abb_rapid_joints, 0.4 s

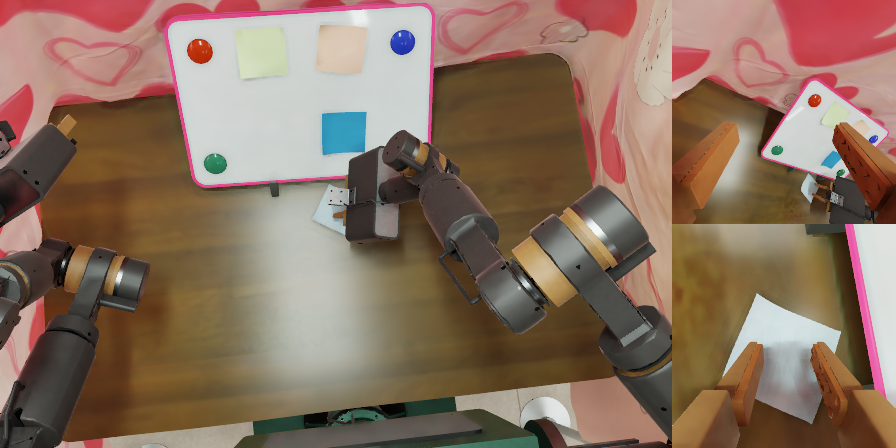R joints 19 125 82 70 -104 -40 71, 421 -7 41, 9 49 -87, 99 -16 1, 26. L joints -143 -99 111 -139 -6 143 -58, 480 346 372, 73 -19 -65, 21 -84 49, 53. Camera 199 24 1132, 17 -2 -98, -11 -99 0
T_ROB_R: MoveAbsJ [19.2,125.2,82.0,70.1,-103.6,-40.1,70.5], vmax, fine, tool0;
T_ROB_R: g_MoveTo 26.4;
T_ROB_L: MoveAbsJ [-143.4,-98.9,111.2,-139.4,-6.5,142.9,-57.6], vmax, fine, tool0;
T_ROB_L: g_MoveTo 52.7;

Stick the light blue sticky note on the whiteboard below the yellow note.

T_ROB_R: MoveAbsJ [18.4,125.0,82.1,70.3,-102.9,-39.5,69.4], vmax, fine, tool0;
T_ROB_R: g_MoveTo 26.0;
T_ROB_L: g_MoveTo 52.0;
